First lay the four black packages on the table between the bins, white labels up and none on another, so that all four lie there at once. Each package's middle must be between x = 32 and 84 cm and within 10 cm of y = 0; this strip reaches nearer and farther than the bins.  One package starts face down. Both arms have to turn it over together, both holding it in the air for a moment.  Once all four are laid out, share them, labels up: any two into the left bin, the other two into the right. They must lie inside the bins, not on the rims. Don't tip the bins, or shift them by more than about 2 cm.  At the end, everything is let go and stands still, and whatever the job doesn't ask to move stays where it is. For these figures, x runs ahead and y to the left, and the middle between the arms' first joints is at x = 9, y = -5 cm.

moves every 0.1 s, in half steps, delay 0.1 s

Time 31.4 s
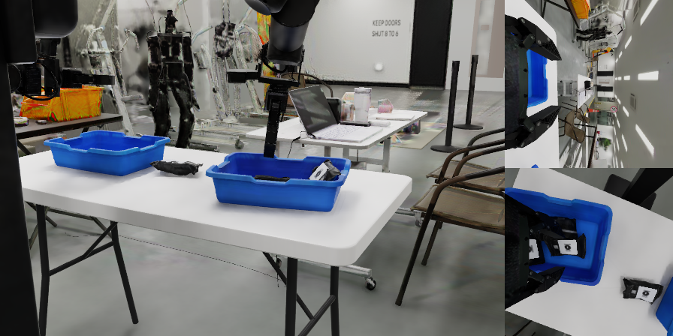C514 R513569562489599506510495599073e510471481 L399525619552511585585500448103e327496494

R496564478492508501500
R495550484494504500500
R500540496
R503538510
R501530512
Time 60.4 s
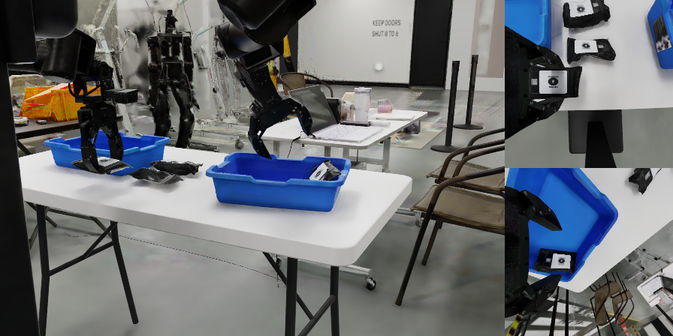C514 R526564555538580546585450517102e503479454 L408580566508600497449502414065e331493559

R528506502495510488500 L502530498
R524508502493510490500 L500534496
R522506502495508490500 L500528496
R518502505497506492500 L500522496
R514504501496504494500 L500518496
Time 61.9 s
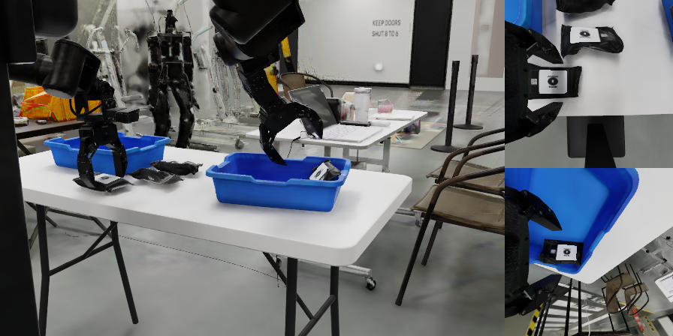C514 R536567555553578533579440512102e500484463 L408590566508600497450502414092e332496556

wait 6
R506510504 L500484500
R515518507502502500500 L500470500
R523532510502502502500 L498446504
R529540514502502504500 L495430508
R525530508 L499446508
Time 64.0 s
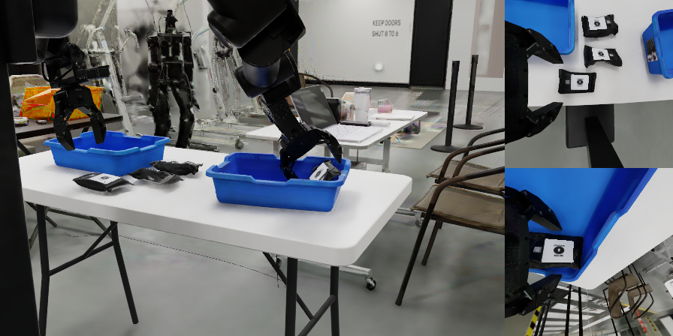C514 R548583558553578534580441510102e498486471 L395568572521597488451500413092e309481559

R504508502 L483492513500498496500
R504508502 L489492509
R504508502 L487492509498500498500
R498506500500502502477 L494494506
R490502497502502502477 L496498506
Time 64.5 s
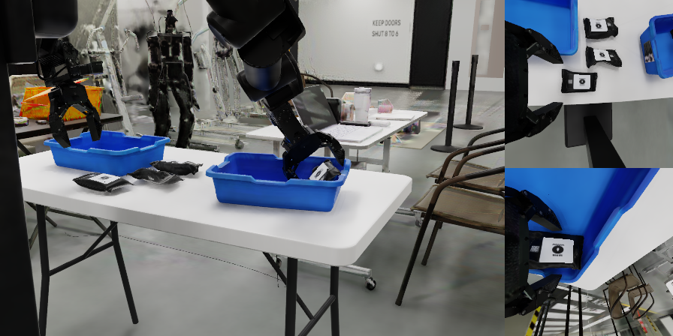C514 R550585558553578534580441510100e498486472 L393567574524596486451500413092e305478559

R492500497502500500460 L498498502
R496502496500500500472
R498504496498500500481
R498504496498500500481
R496504496500500500481
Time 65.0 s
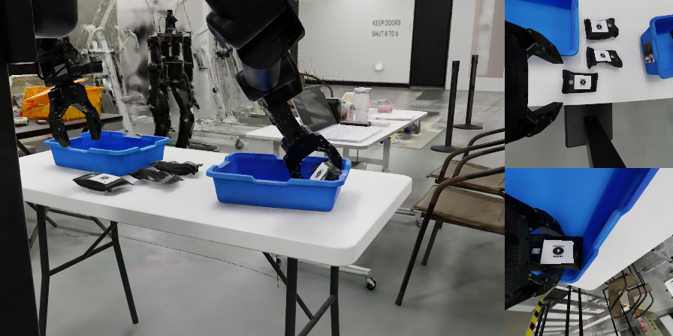C514 R549584558553578534580441510078e497486472 L392567574524596486451500413092e305477559

R496504496
R498504496
R498504498
R498504498
R498502498
R498502498
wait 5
R494486498
R492470499
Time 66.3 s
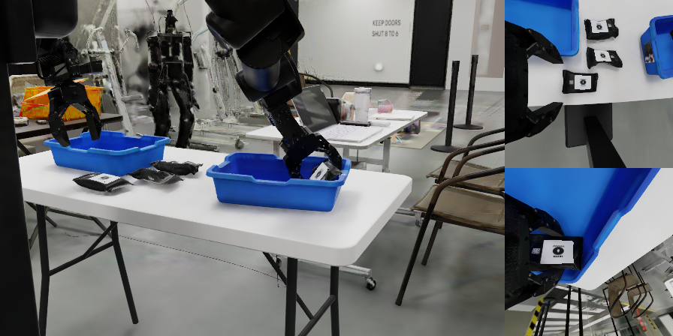C514 R549584558553578534580441510078e498486471 L392566574524596486451500413092e305477559

R488436505
R489406513
R483392517
R481392511
R487412513
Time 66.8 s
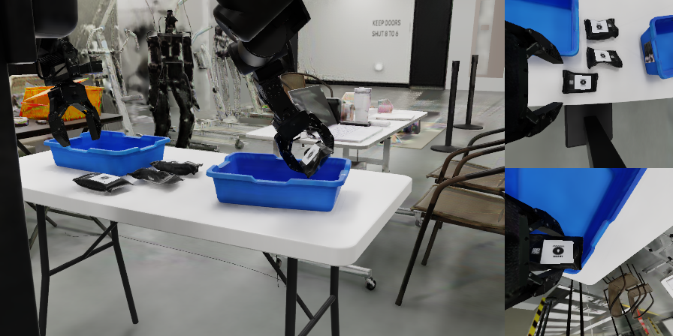C514 R542569556552579533581442511078e501483466 L392566574524596486451500413092e305477559

R493432513
R501460510
R507476512
R511486509
R509486509
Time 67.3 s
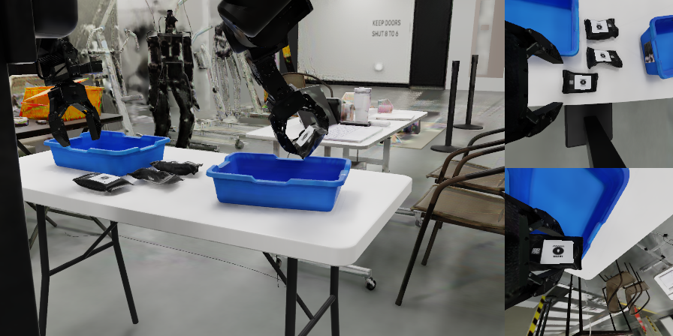C514 R540560556552579533581442510078e503481464 L392566574524596486451500413092e305477559

R509486509
R509488509
R506492506
R504496504
hold
hold
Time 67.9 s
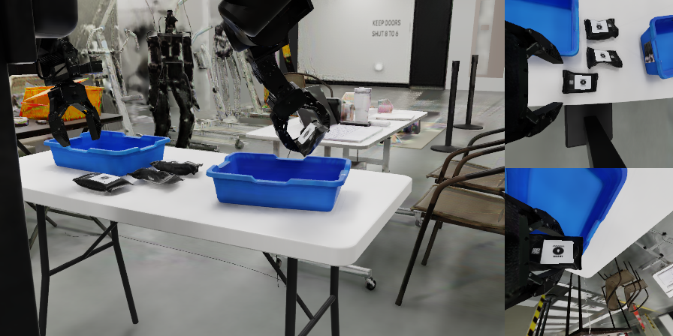C514 R541559557553578534580441510078e503481464 L392566574524596486451500413092e305477559

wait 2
R482502497496496504490
R462502497494490506490
R438504497491484511490
R425508494489480513490
R427506493491482513490
R429504493491482511490
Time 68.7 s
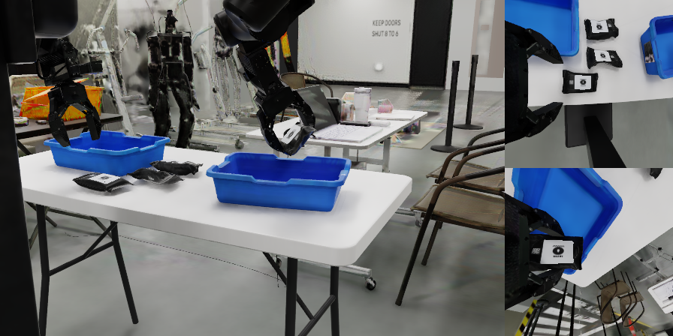C514 R529559556543583535583448522078e505479464 L392566574524596486451500413092e305477559

R425506494489480513490
R421506494489478513490
R454502495494488506490
R449502494493488509490
R435506491491484511490e513486515
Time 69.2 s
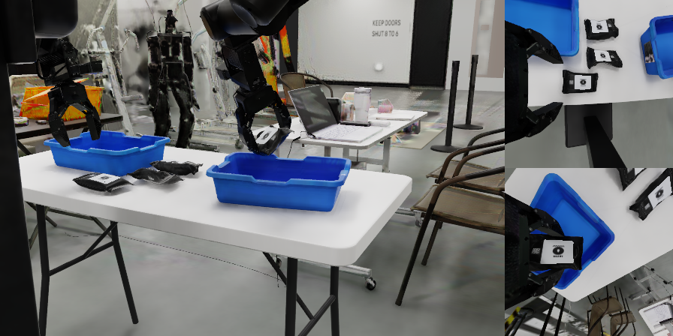C514 R514561555531589533582457537078e507477465 L392566574524596486451500413092e305477559

R419504494489478513490
R456500499494486506490
R454500499494488506490
R437506491491484511490
R417506492489478515490
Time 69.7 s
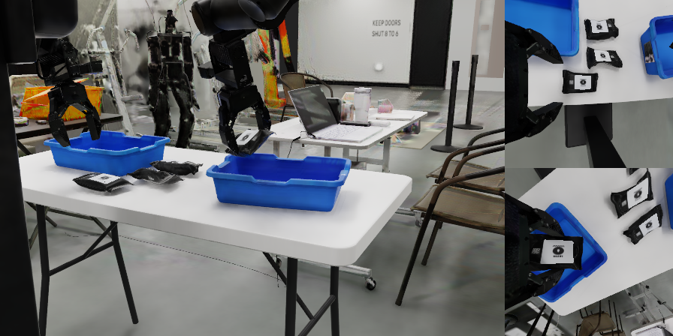C514 R499562553519593530580467551078e509474468 L392566574524596486451500413092e305477559

R450502498493486509490
R452500498494488506490
R435504493491484511490
R417506490489478515490
R450502498495486508490
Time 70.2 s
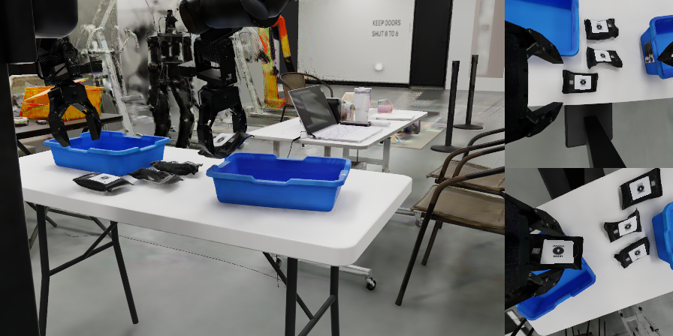C514 R484563552506597525574479564078e510473474 L392566574524596486451500413092e305477559

R452500498494488506490
R435504493491484511490e503490538
R419504492489478513490e501488546
R460500501494486504490
R456502499494488506490
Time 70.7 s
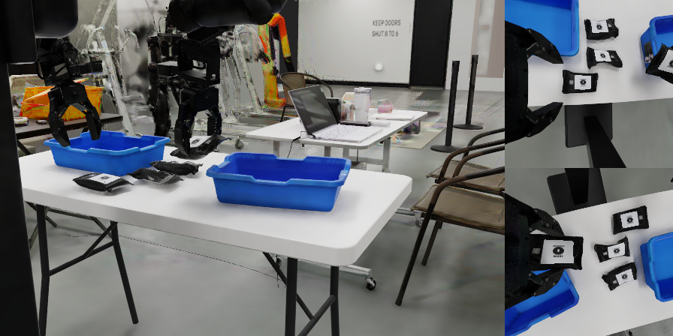C514 R469564551495598518566489574078e510472481 L392566574524596486451500413092e305477559

R437506493491484511490
R421506490489480513490
R454502495492486507490
R456502495492486507490
R441504494491484511490
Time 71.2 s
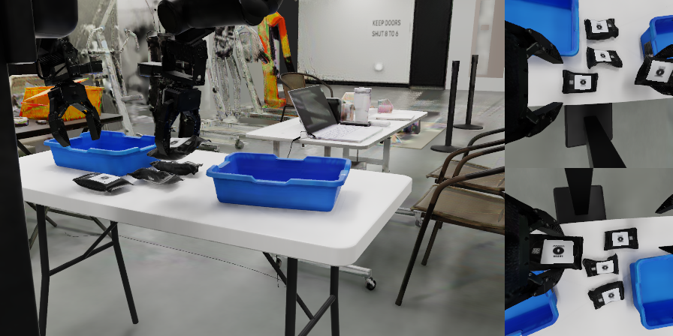C514 R455565549486598510556499583078e508472489 L392566574524596486451500413092e305477559

R423506492491480513490
R454504495494488506490
R458516495492488507490e486498533
R447530492491486509490e481502538
R443532490491484509490
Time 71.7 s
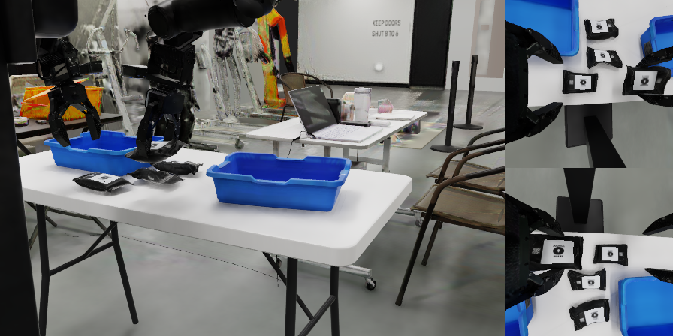C514 R442567548477597502545509589078e505472496 L392566574524596486451500413092e305477559

R465548491494490504490
R486562495
R493564488496498500490
R493538490
R497530492
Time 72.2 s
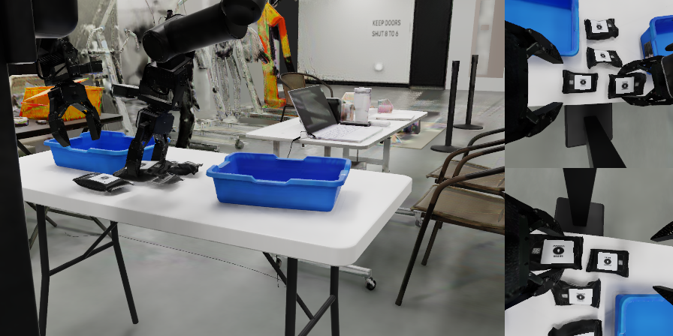C514 R435579548474597498539512591078e499476501 L392566574524596486451500413092e305477559

R498532494
R497534490
R495528490
R497522492
R497520492
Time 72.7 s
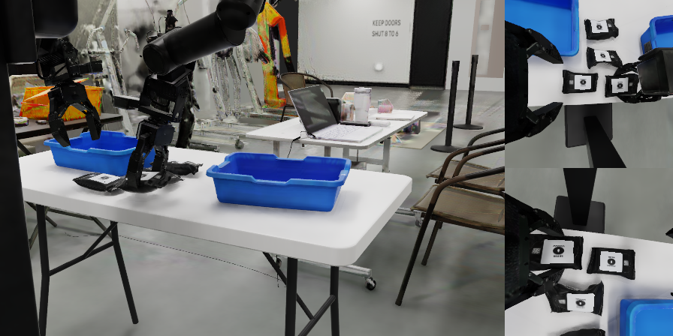C514 R435585548474597498539513591078e497478501 L392566574524596486451500413092e305477559

R498518494
R496518494
R498518494
R497514492
R497508492498500502524
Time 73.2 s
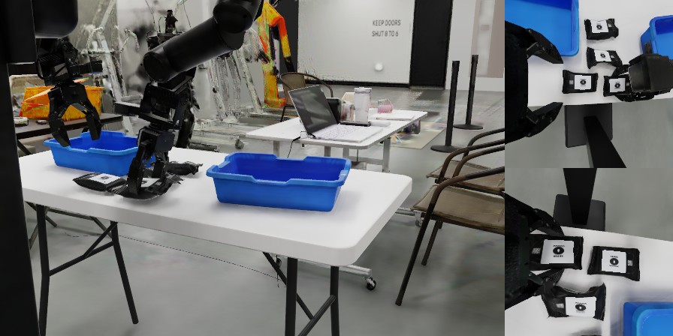C514 R435589548474597498539513591078e495479501 L392566574524596486451500413092e305477559

R496504494498500502524
R499502492498500500521
R500502494498500500509
R498502494
R498502494
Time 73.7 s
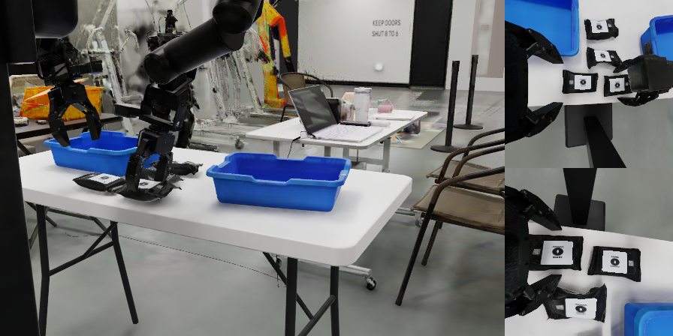C514 R435590548474596497539513591102e495480501 L392566574524596486451500413092e305477559

hold
hold
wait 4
R500480500
R500462500
R500428506
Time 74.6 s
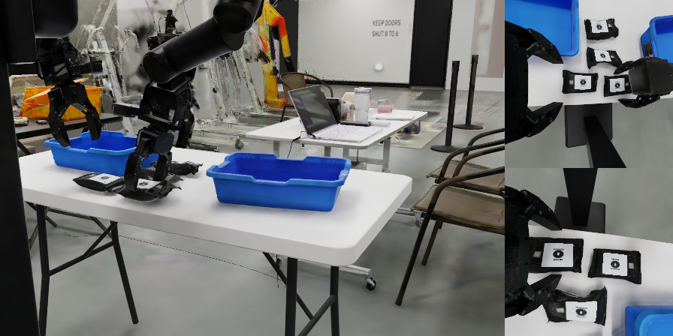C514 R435588546474596496539514591102e496479501 L392566574524596486451500413092e305477559

R503404508
R501400538506502500495
R503410566510504497495
R502446580512506497487
R498478584510506497489
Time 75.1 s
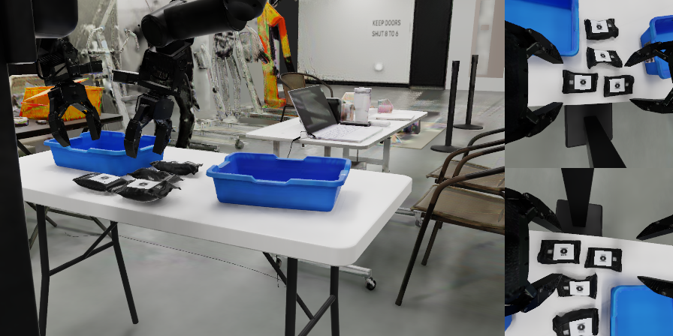C514 R435569553475597499541511590098e500473503 L392566574524596486451500413092e305477559

R502498580508506495492
R502496578510506497489
R503496564510504497491
R504498552508504497493
R501498544506504498500
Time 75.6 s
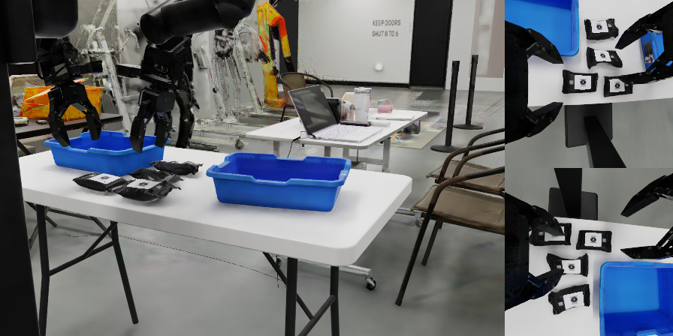C514 R435568569477597507545505589082e495473510 L392566574524596486451500413092e305477559

R503498538
R502498526
R504498522
R503498520504502498500
R504498522e492506503
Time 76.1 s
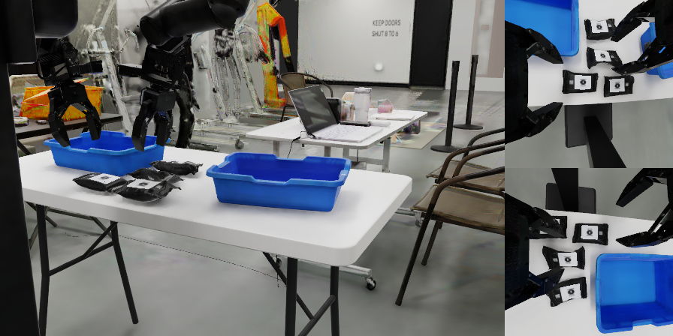C514 R435568576478597509547503588080e492472513 L392566574524596486451500413092e305477559

R502498520
R499500516
R501500518502502500500
R503498514
R503498510
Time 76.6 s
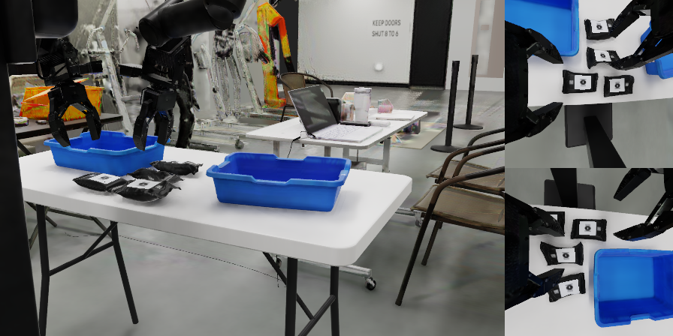C514 R435568579479597510547501588080e490473514 L392566574524596486451500413092e305477559

R502498506
R502498506
R502498506
R502498506
R502498504
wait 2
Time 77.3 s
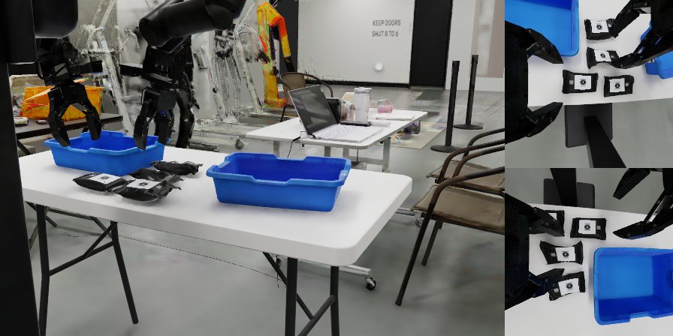C514 R435568580479597511548501588080e490473515 L392566574524596486451500413092e306478559

hold
R502512502 L512510493
R504524502 L525520486
R504542496 L542534473500502502500
R504554494 L550542470
R501544492498498500500 L540532473500502502500
R501546492 L531540480
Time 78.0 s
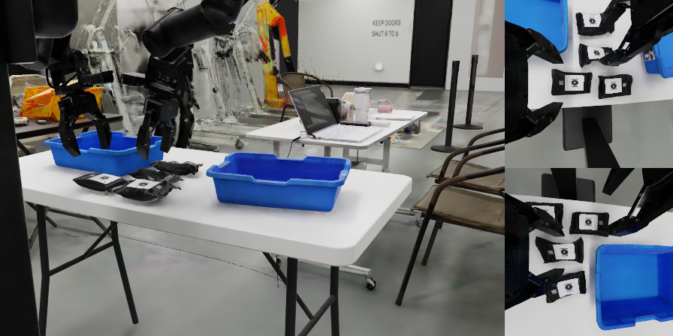C514 R436575581479597512547500588080e488475514 L400573570522597487450500413092e312484558

R498548494 L529548482500502502500
R499546490 L525544482
R497536492 L513538491
R498528494 L504534498
R498524494 L500532498
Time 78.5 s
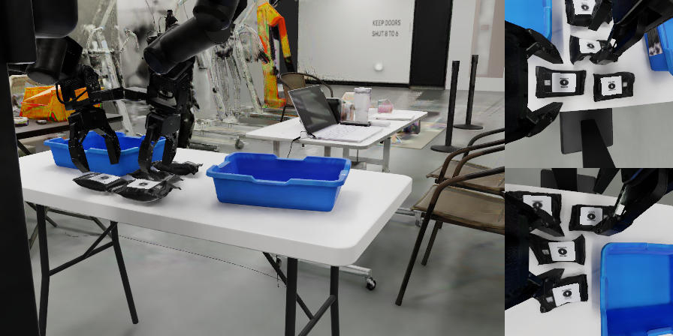C514 R437584581479597512547500588080e485478514 L405582568521597488449500414092e319490556

R498520494 L500528494
R498516494 L500522494
R498514494 L499520492
R498514496 L502518494
R498514496 L502518494
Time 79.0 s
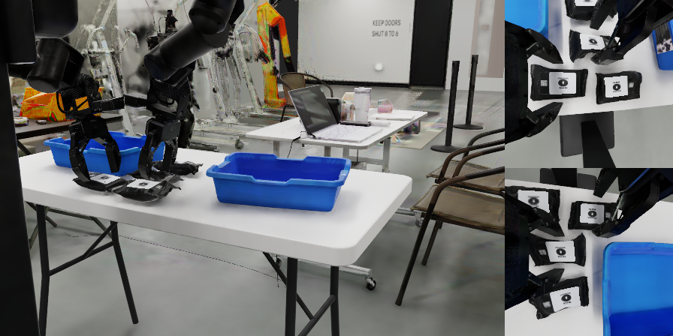C514 R437588581479597511547500588080e483479514 L405588568521597488449500414092e321491555

R498516494 L502516494
R498514494 L502514494
R498508494500500500460 L502508494500500502460
R498504496500500500460 L502504494500500502460
R498502496500500500460 L502502496500500500460
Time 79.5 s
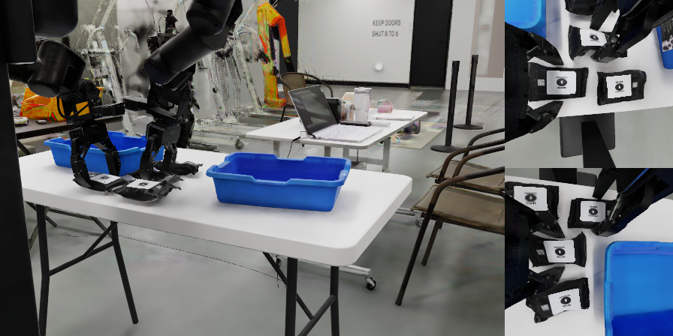C514 R437590581479597512547500588064e482480514 L405591568521597488450500414078e322492555

R498502496498500500475 L502500498500500500475
R497504492498500500480 L500502496500500500479
R498504494498500500480 L500502496500500500479
R498504494498500500480 L500502496498500500479
R498504494
R498502494
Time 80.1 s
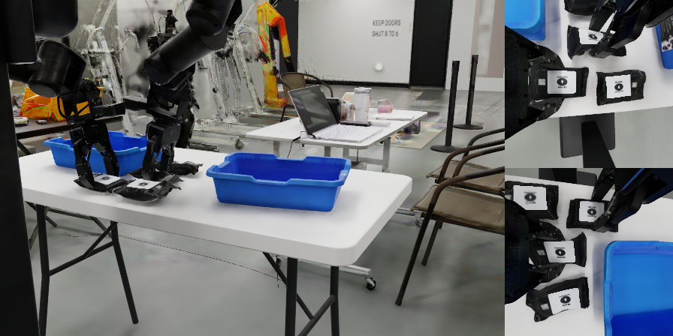C514 R437590581479597512547499588050e482480514 L405591568521597488449500414066e322492555

R498502494
R498502494
R498502494
R498502494
R498502494
R500502496
R500502496
R500502496
R500502496
R500502496
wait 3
R500482496 L500486498
R500464496 L500470498
R503424510 L500440502
R503394520 L502418506
R519384519506500500490 L505400510
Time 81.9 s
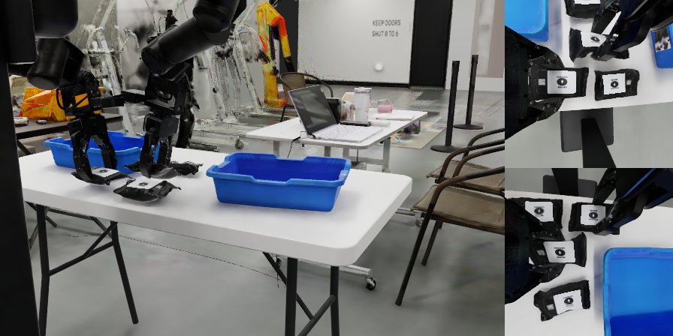C514 R436582578479597509547502588050e486478513 L404583566520597486450498414066e320491556

R535388511506500500490 L505394512
R561430505506502500490 L501424534504496498490
R572468503508504499490 L496456554504492498490
R582492492506506498490e543490457 L485474563502490500490
R554492500504504498490 L490482547504494500490
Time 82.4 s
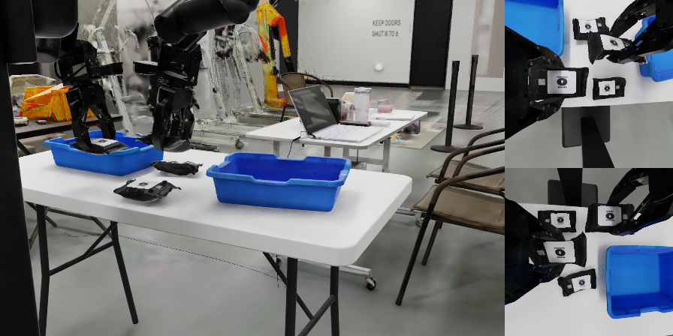C514 R447566576479597511549500587050e499470509 L404566572521597487452499412066e316485561

R550492498502504498490 L490492549504492500490
R560492497504504500490 L486498557502490500490
R582492494506506498490 L481498574502488500490
R558492498504504498490 L488496553502492500490
R552492498504502498490 L488496555504492500490
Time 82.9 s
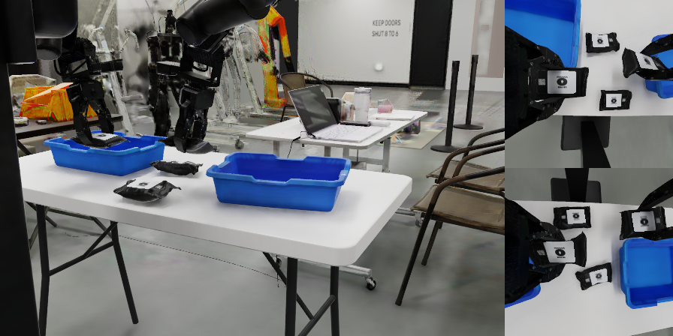C514 R462566572481597512552500585050e506467500 L400565584521597490459499409066e315483563

R562490499506502498490 L486498559502492500490
R582492494504506496490 L481498574502488500490
R556492500 L488496553502492500490
R556492500 L486496553504492500490
R566492497506502498490 L486496559502490500490
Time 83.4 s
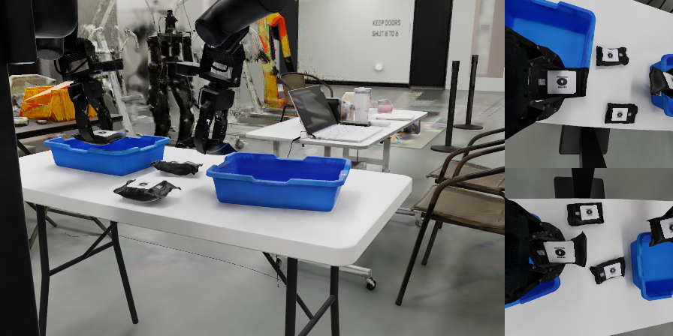C514 R474566568481597513554499584050e511464494 L397566596522597492465500406066e315482564

R588494491506506496490e521488458 L481496574502488502490
R560494497504504498490e512496471 L490494553502492500490
R556496496502504498490 L492494549502492500490
R564494495504504498490 L488496557502492500490
R584494492504506496490 L485496571502490500490
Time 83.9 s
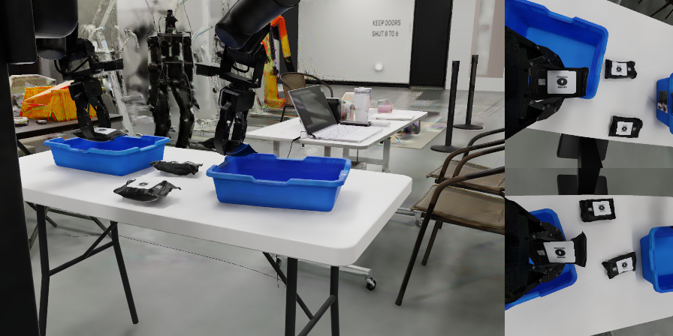C514 R488566565482597514556498583050e515462487 L393566609522597494472500404066e317481567

R560492497504504498490 L492496549502492498490
R558492498504504498490 L492496549502492498490
R568492495504504498490 L488496557502490500490
R585494490504506496490 L483496571502488500490
R560494497504504496490 L494494549502492500490
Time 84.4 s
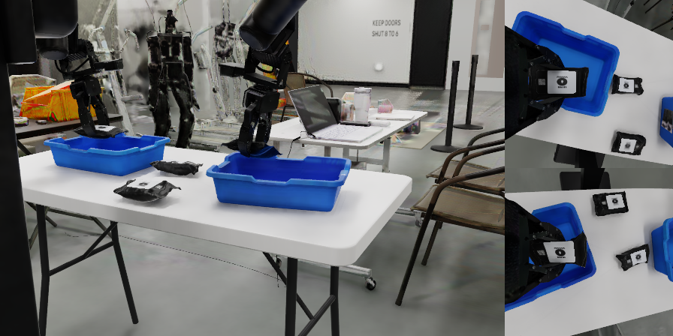C514 R503566561484597516559497581050e518459481 L390566622522598496480501402066e320480570

R558494496504504496490 L492494549502492500490
R564492495 L490496557502492500490
R585494488502506496490 L483498569500488500490
R560492497504506496490 L492496549500492500490
R558496500504504498490 L493508541502494500490
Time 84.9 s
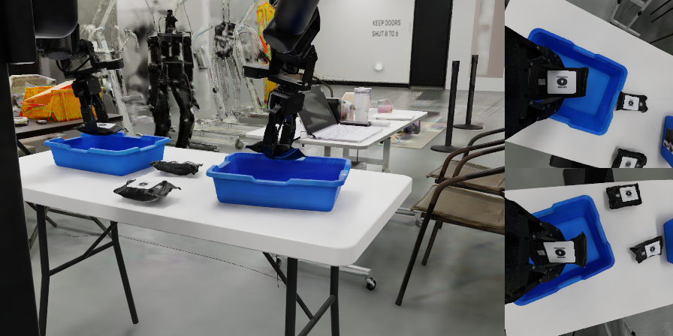C514 R518567557486598516561496579050e519457477 L386567635522598498488501401066e325480574

R566504497504502498490 L493526541502494500490
R583510488502506496490e495512492 L488534547500492500490
R558532494502504496490e488526503 L492544533
R530554500 L497552518
R512558503 L500554504
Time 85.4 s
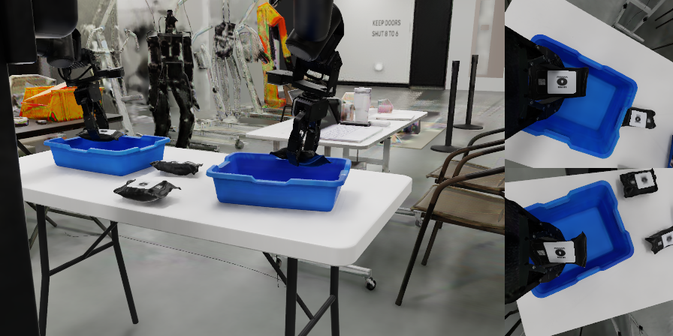C514 R531572554487598518563494577050e518460477 L384575644522598500492502400066e333480576

R512548505 L500540504
R509538507 L498528504
R505530508 L500522504
R505522508 L500518504
R507516508 L502512504
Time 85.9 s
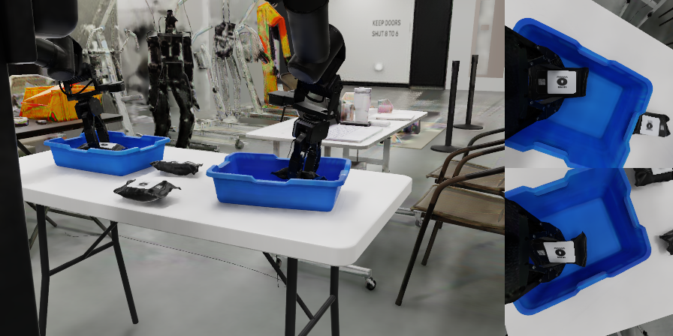C514 R532583553487598518563495577050e513466482 L384585644522598499492501400066e339482576

R507508510 L502504504
R507506510 L502504504
R507506510 L502508506
R505510508 L502510504
R505510510 L502510504
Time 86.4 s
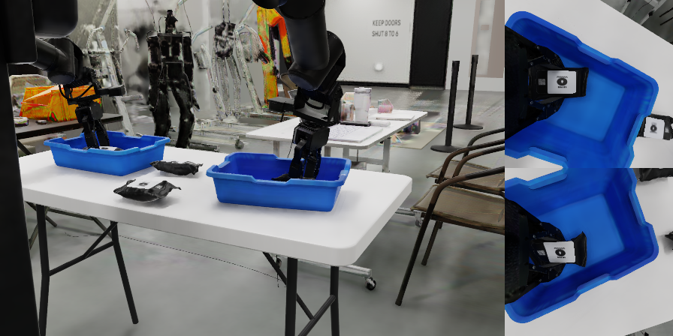C514 R532587553487598518564495577049e511469484 L384588643522598499492501400066e342483577

R505508510 L502508504
R507502510504500498521 L502502504502500500521
R507498508504500498520 L502498504502500500521
R504496506502500500516 L502498504502500500518
R507494510502500500506 L498498504500500500508
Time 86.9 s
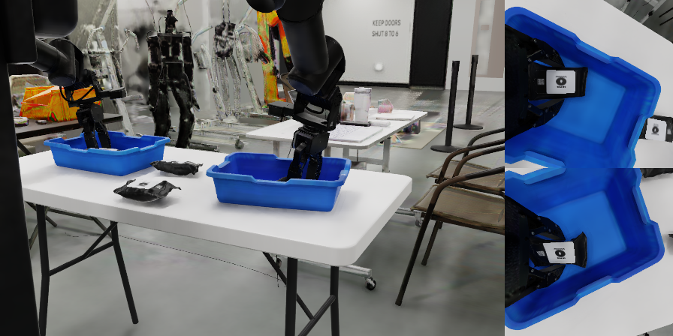C514 R532589553487598518564494577065e510470486 L385589644522598500492502400081e343483577

R507494510
R505492512
R505492510
R504496506
R502498504
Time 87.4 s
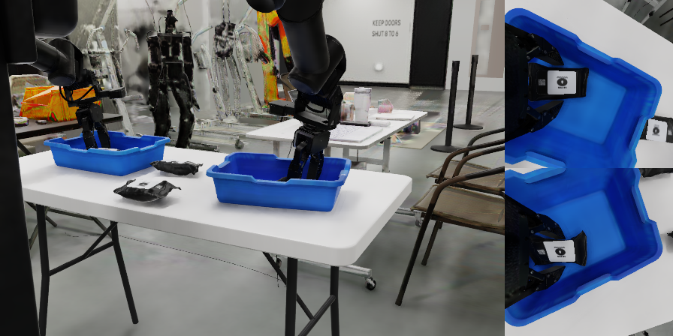C514 R532589554487597519564494577068e510470486 L384589644522598500493502400086e343483577

hold
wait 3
R500480500 L500486500
R500460500 L500470500
R498424500 L496444502
R494398500 L496426500
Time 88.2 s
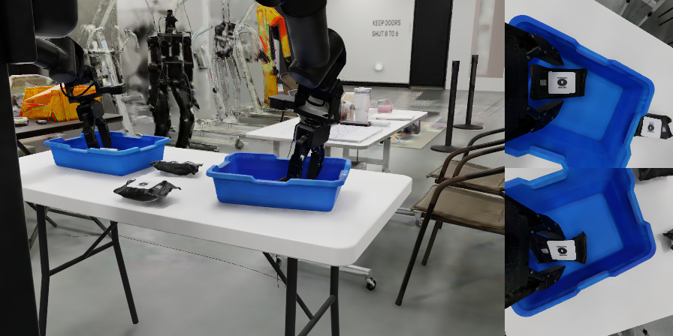C514 R533583554488598518564493577068e513467483 L385584644522598499492501400086e340482577

R460406501500496500500 L512416495
R426426500500492500500 L527414486502502500500
R406464497500490502508 L543444479502506500500
R415490494498492500508 L550474474502508500500
R417504488496494500507 L552492468500508502500
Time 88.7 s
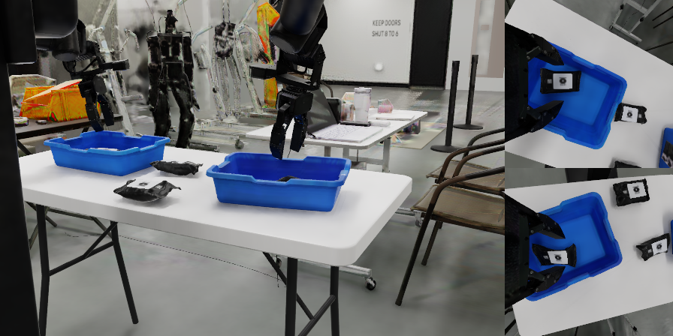C514 R520567554488598518561493579072e519457473 L390568641521598500491502400086e332480577

R441504492e494514494 L538494477
R441504492498494502505e494516494 L539498479500504502500
R431506489498494502500 L544502477500504502500
R413506491496492502500 L562502465500508500500
R443506492 L537500479
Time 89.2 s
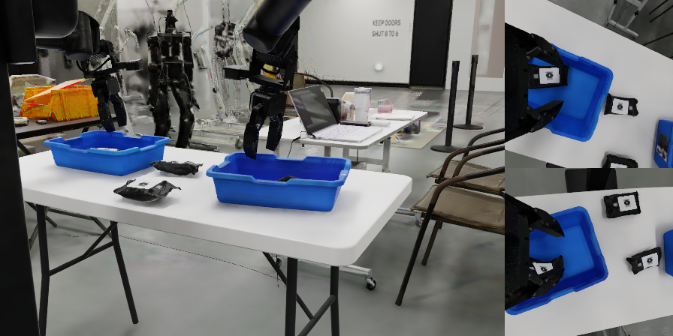C514 R505567553488598515558494582080e518460473 L401567635520598499486502401086e336482576

R441504494498494500505 L537500479498504502500
R435504491 L542500477500504502500
R413506491498492502500 L558502468500508500500
R439506491496494502500 L536502477
R441504492496494502500 L537500479500504502505
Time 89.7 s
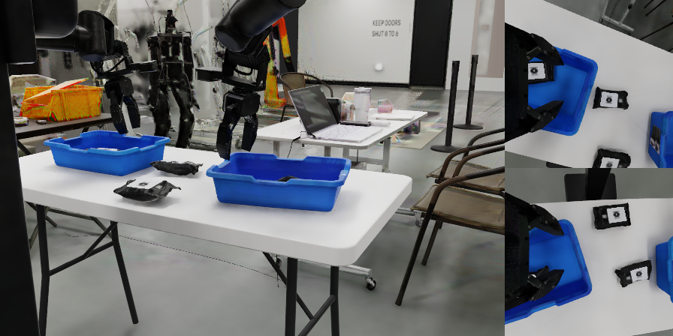C514 R490568552488598513554495584085e516463475 L412567628519598498481501402086e343483576

R433502493498494500500 L542502477500504502505
R417504492498492500500 L558502468500508502500
R441504490 L535502479
R441504492498494502508 L537500479500504502500
R435504491498496500508 L540502477500504502500
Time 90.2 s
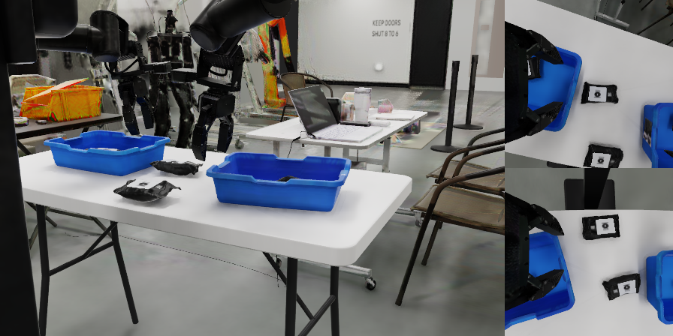C514 R476568551488599511551496586085e513467480 L422568623517599497477501403091e350485576

R415504488496492502507 L556502466498508502500
R439504491498494502500 L535502479
R443504492498494500505e477528514 L535502481500504502500
R435504491 L541504479500504502500
R409504489496494502500 L556502468500506500500
